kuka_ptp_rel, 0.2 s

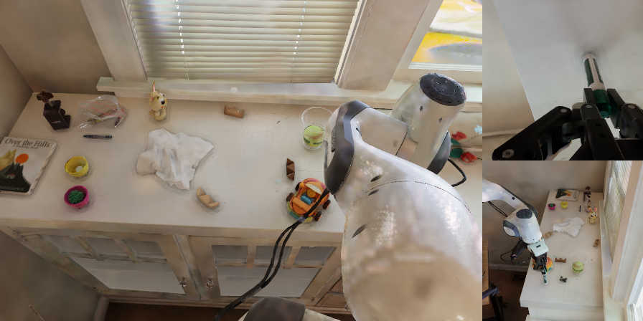R joints -16 7 -29 -115 9 133 -18, 462 -429 107, 18 -11 -98, 50 86 0, 18. Camera 147 5 775, 55 -18 -82, -30 -95 0

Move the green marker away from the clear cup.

PTP_REL {A1 0.24, A2 0.04, A3 -0.31, A4 -0.03, A5 0.09, A6 0.04, A7 -0.11}
GRIP(0.2)
